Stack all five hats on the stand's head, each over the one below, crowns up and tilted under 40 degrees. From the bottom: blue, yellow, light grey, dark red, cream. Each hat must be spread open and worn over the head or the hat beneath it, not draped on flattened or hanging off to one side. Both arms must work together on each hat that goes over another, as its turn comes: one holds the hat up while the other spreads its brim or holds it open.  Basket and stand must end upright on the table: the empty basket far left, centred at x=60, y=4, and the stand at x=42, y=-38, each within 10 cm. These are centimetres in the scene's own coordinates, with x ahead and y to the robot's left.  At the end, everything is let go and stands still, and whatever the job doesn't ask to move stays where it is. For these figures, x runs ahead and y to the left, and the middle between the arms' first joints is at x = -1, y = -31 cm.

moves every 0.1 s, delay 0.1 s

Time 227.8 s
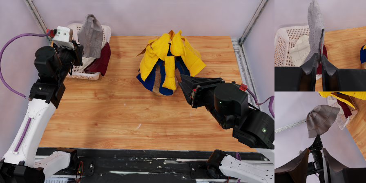C560 R538637348466531589494593465025 L446647390520509598598494481007

L492479480498482468500
L491480482500483468500
L490482485502483468500
L489486488504484467500
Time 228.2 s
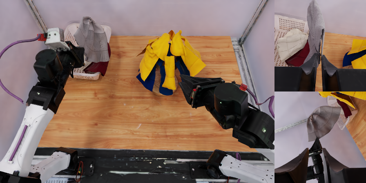C560 R538637348466531589494593465025 L448644385513509599595471490007

L490490490505484467500
L491496492505485467500
L492500493505486467500
L492500495505486467500
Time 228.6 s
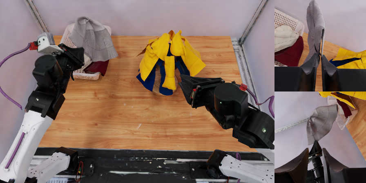C560 R538637348466531589494593465025 L449641382505505600583444498007

L491498495506486466500
L491495494507485466500
L490495493507485466500
L490496493507485466500
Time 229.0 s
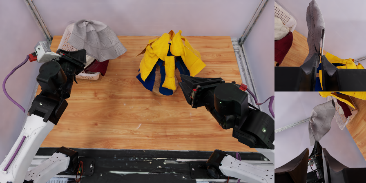C560 R538637348466531589494593465025 L451641380499502600565424502007

L489497493507485466500
L488498494507485466500
L488499494507485466500
L488499493507484466500
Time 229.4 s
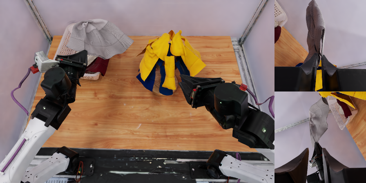C560 R538637348466531589494593465025 L452640378493500600544410503007

L488500493506484466500
L488500492506484466500
L486501492506484465500
L486503492506484466500
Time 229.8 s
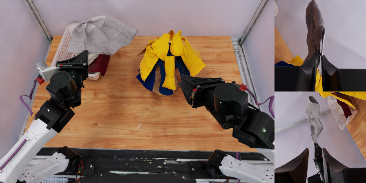C560 R538637348466531589494593465025 L454638376486500599517402502007

L486505492505485466500
L485506495504486475500
L484507497503488483500
L484510500501490491500
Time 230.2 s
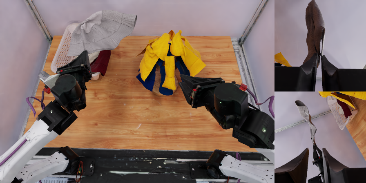C560 R538637348466531589494593465025 L454636374478501598488401498007

L487511500500492495500
L489511500500493497500
L490511500499494498500
L491510500499495498500
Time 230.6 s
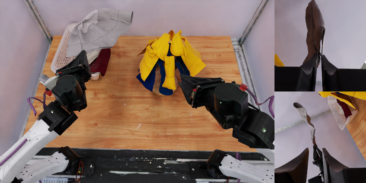C560 R538637348466531589494593465025 L453638374474501597486401498007

L493503500500497498500
L495501499
L498500499
hold
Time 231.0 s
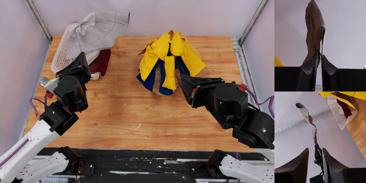C560 R538637348466531589494593465025 L451639374472502596484401497007

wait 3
R486500505501498502500
R472500510502496504500
R458501514503494506500
R464502513502495505500
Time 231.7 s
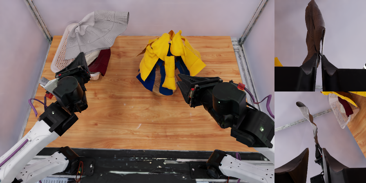C560 R533637349464530588493594465025 L451639374472502596483401497007

R463500513503495506500
R462494513505494508500
R455494514506492510500
R465493510505494509500
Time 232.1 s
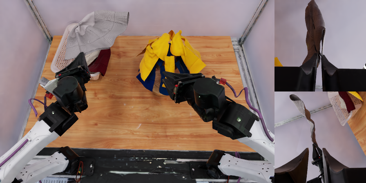C560 R523640354460529587493594466025 L451639374472502596483401497007

R464491509505493509500
R461492510505492508500
R455492511506491509500
R465493508505493508500
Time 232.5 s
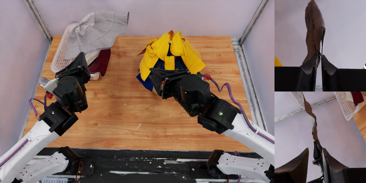C560 R511641359453524585490594468025 L451639374472502596483401497007

R463493508506493507500
R462492509506492508500
R456491512507491509500
R453492515507491508500
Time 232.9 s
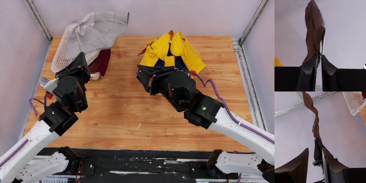C560 R501642362449520583487594469025 L451639374472502596483401497007

R453488516507491509500
R461480514508492509500
R463472516508493510500
R468469516509494510500
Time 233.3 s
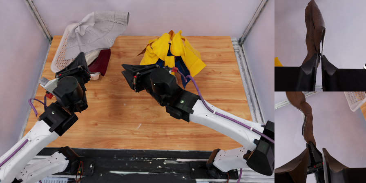C560 R488648368443519580488594468025 L451639374472502596483401497007

R471470516508494510500
R480476511507495508500
R484479510506496506500
R488478510506497506500
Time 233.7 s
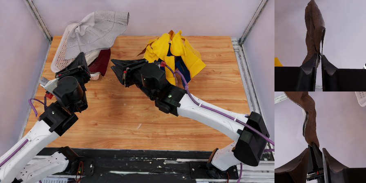C560 R478646372438514577485594470025 L451639374472502596483401497007

R489476512506498506500
R490479512506498505500
R492481510505498505500
R493482510505498504500
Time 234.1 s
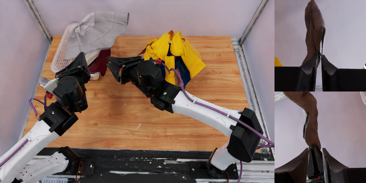C560 R474645374437512577483594472025 L451639374472502596483401497007

R494481509505498504500
R494481509505499504500
R495481508505499504500
R497482506504499504500
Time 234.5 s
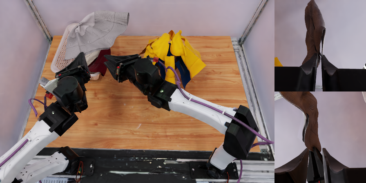C560 R472645376436511576483594472025 L451639374472502596483401497007

R499482505504499504500
R501482504504499504500
R502482504504499504500
R502482504504499504500
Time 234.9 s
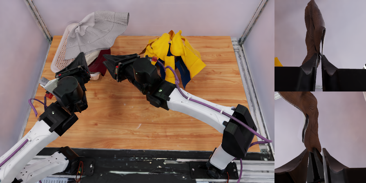C560 R471645376436510576482594472025 L451639374472502596483401497007

R502483504504500503500
R501484503504500503500
R500489501503500502500
R499496500
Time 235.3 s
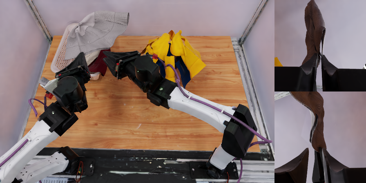C560 R472640377435506576479595475025 L451639374472502596483401497007

hold
R500503501
R500503501
hold
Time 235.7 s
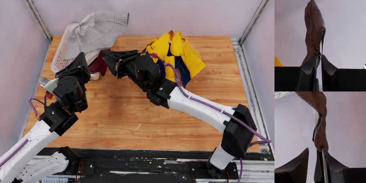C560 R472640377435505576479595476025 L451639374472502596483401497007

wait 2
R495501506
R491501511
R491501511
R492502510
R493502508
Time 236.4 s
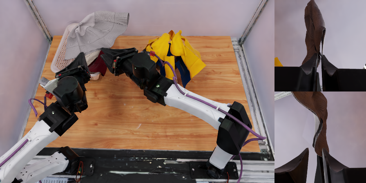C560 R469641381435505576479595476025 L451639374472502596484401497007

R493500508
R495500506
R495503505
R495503505
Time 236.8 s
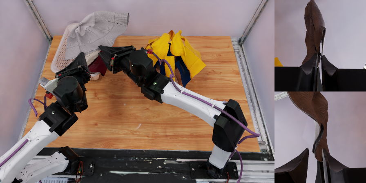C560 R467640383435504576479595476025 L451639374472502596484401497007

R494502506
R494503507
R496503505499500499481
R498504502499499499481
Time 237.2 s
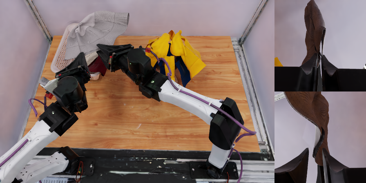C560 R465640385435504576478595477020 L451639374472502596484401497007

R500504500498499498487
hold
hold
hold
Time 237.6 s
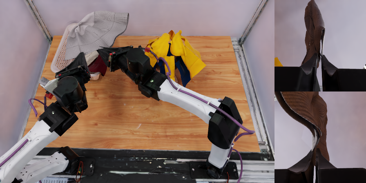C560 R465641385435505576479595476004 L451639374472502596484401497007

hold
hold
hold
hold
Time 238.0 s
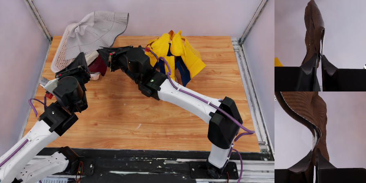C560 R465641385435506575480595475004 L451639374472502596484401497007

hold
hold
hold
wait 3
L500499500500500500517
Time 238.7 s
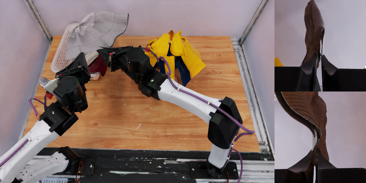C560 R465642385435506575480595475005 L451639374472502596484401497007

L500499500501500500517
L500499500501500500513
R501494499
R500493499502500503500
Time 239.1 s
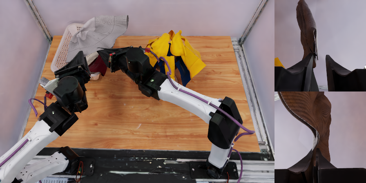C560 R465643385435509575482595474005 L451639374472502596484401497024

R500493499502500503500
R500494499502500502500
R500495499
R500496499
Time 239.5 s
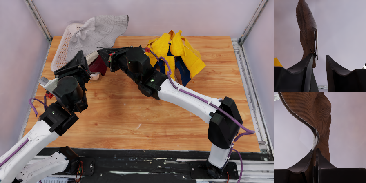C560 R465642385435508575481595474005 L451638374472501596483401496024

R500496499
R500497499 L500502500
R500498499 L500503500
R500498499 L500503500
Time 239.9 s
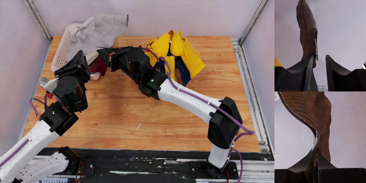C560 R465642385435507575480595475005 L451638374472501596483402496024

L500503500
L500502500
hold
L500502500
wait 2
L496505499
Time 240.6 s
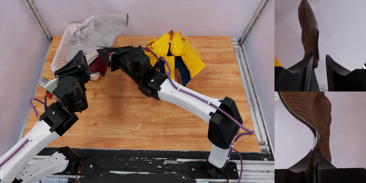C560 R465641385435506575480595475005 L451639374472501596483401496024

L492507499
L487508498
L488506499
L491504499
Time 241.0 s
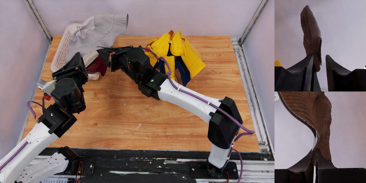C560 R465642385435506575480595475005 L447641373469501595484401496024

L495503500
L497503500
L497503501
L496503501
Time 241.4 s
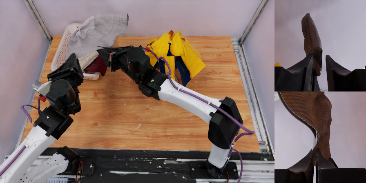C560 R465641385435506575480595475005 L444641373469501595484401496024

L497503501
hold
L503501500
L504499500
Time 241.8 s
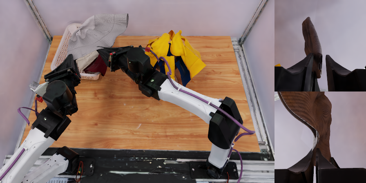C560 R465641385435506575480595475005 L441641372469501595484401496024

L504500501
L503500501
L503500501
L503499501
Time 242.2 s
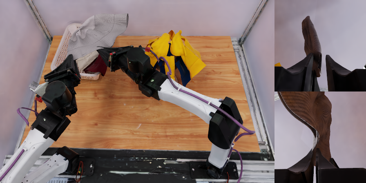C560 R465641385435506575480595475005 L442641372470501596484401496024

L502499501
hold
hold
hold
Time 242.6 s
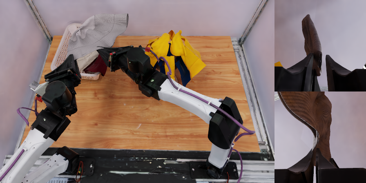C560 R465641385435506575480595475005 L442641372472501596484401496024

hold
L500499501500499499483
L500499500500499499483
L499498500500499499488
L499497499
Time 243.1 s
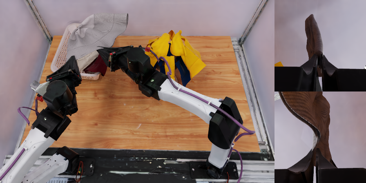C560 R465641385435506575480595475005 L443642372472502596484401497006

L499497499
L499497499
L499497499
L499496499
L499496499
L499496499
L499496499501500500508
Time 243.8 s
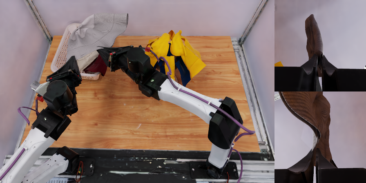C560 R465641385435506575480595475005 L443642372472502596483401497006

L499496499
L499496499
L499496499
L499496499
L499496499
L500497499
L500497499
L500498500
L500498500
hold
L501498500
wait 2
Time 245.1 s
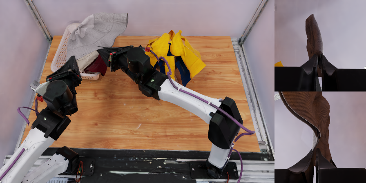C560 R465641385435506575480595475005 L442642372472502596484401497006

hold
hold
R500501500500500500525
R500501500500500500525
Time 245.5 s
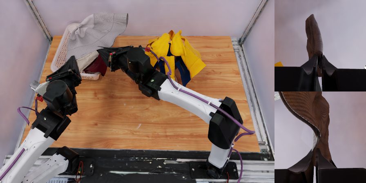C560 R465641385435506575480595475008 L442642372472502596484401497006

R500501500500500500519
hold
hold
hold
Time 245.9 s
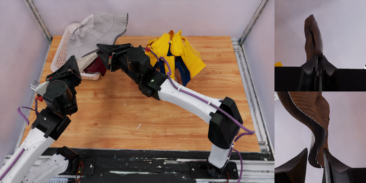C560 R465642385435506575480595475029 L442642372472501596484401497006

hold
R504499495
R507499491
R510498489
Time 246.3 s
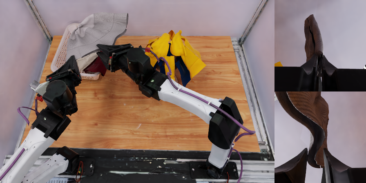C560 R466643384435507575481595475029 L442642372472501596484401497006

R508494492
R506493493
R505496494
R505500493
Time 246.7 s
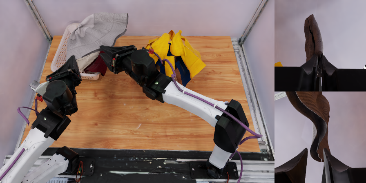C560 R469641382435506575480595475029 L442642372472501596484401497006

R505501492
R504499491
R503498493
R501498496
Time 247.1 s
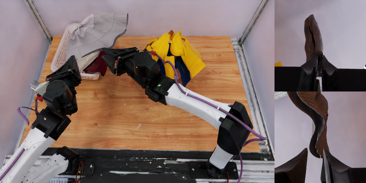C560 R471641380434506575480595475029 L442642372472501596484401497006

hold
hold
hold
hold
R499497501497500498500
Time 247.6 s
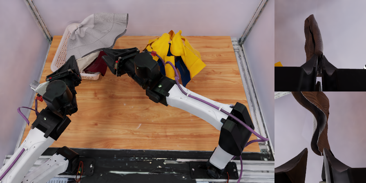C560 R471641379434506575480595475029 L442642372472501596484401497006

R498493502495499496500
R497489503493498495500
R497483503492497494500
R494492506493497495500
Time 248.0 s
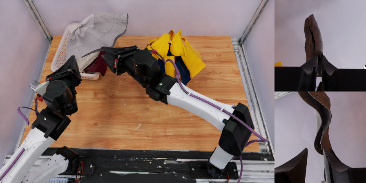C560 R471635379434507575481595474029 L442642372472501596484401497006

R490508509492498495500
R486522512492498494500
R484528515492498494500
R485522515493498496500
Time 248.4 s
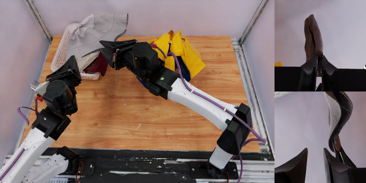C560 R470633380434510574483595473029 L442642372472501596484401497006

R488513514495498498500
R491507513496499499500
R492506513496499500500
R491508515496499499500
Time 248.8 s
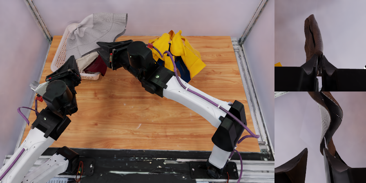C560 R467635382434513574485595471029 L442642372471501596484401496006

R490510515496499499500
R491512514496499499500
R493514511495499499500 L502500500
R494513509495498499500 L502500500
